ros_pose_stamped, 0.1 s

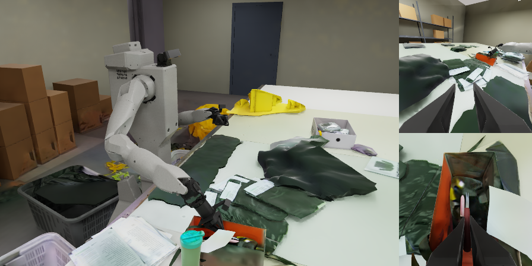R 674 -708 116, 63 4 -78, 7 -100 0, 10. L 450 130 271, 64 -76 -8, -76 -64 11, 35. Camera 928 -1651 881, -32 88 -34, 94 34 0
right_pose: {position: {x: 0.6744, y: -0.7080, z: 0.1159}, orientation: {x: -0.942, y: -0.033, z: -0.335, w: 0.011}}
right_gripper: {position: 0.0103}
left_pose: {position: {x: 0.4505, y: 0.1301, z: 0.2713}, orientation: {x: 0.684, y: -0.273, z: 0.595, w: 0.322}}
left_gripper: {position: 0.0353}

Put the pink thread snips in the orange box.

right_pose: {position: {x: 0.6955, y: -0.7071, z: 0.1072}, orientation: {x: -0.949, y: -0.042, z: -0.313, w: 0.014}}
right_gripper: {position: 0.0000}
left_pose: {position: {x: 0.4506, y: 0.1303, z: 0.2711}, orientation: {x: 0.684, y: -0.273, z: 0.595, w: 0.321}}
left_gripper: {position: 0.0361}
